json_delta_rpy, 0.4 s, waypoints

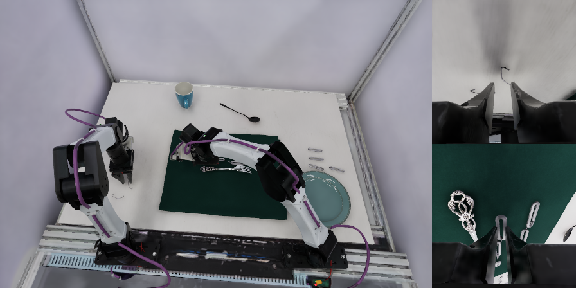R 353 27 32, 36 1 -93, 93 -3 36, 12. L 261 359 29, -2 0 -100, 12 -99 0, 24. Camera -162 28 930, 55 0 -84, 1 -100 1

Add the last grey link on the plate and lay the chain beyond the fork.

{"right": {"position": {"x": 6.2, "y": 8.1, "z": -5.4}, "rotation": {"roll": 0.4, "pitch": -1.4, "yaw": -1.5}, "grip": 0.06}, "left": {"position": {"x": 0.0, "y": -0.1, "z": 0.0}}}
